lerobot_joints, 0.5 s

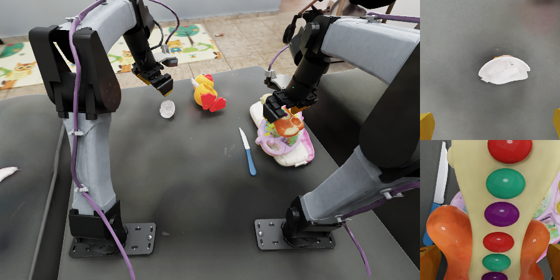R joints -2 95 79 -72 -2 -28, 304 -236 131, 5 4 -100, 43 -90 -1, 84. L joints -6 133 129 -85 8 39, 449 161 118, 2 -14 -99, -70 -71 9, 92. Camera -63 6 529, 57 -4 -82, -3 -100 3
{"right_j1.pos": -2.3, "right_j2.pos": 94.8, "right_j3.pos": 79.0, "right_j4.pos": -71.6, "right_j5.pos": -2.3, "right_j6.pos": -28.0, "right_grip.pos": 90, "left_j1.pos": -5.9, "left_j2.pos": 132.6, "left_j3.pos": 129.4, "left_j4.pos": -84.9, "left_j5.pos": 7.6, "left_j6.pos": 38.5, "left_grip.pos": 99}

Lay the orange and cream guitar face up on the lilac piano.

{"right_j1.pos": -8.9, "right_j2.pos": 92.9, "right_j3.pos": 71.7, "right_j4.pos": -62.3, "right_j5.pos": -4.7, "right_j6.pos": -36.6, "right_grip.pos": 46, "left_j1.pos": -6.2, "left_j2.pos": 133.9, "left_j3.pos": 128.9, "left_j4.pos": -87.2, "left_j5.pos": 9.1, "left_j6.pos": 39.7, "left_grip.pos": 100}
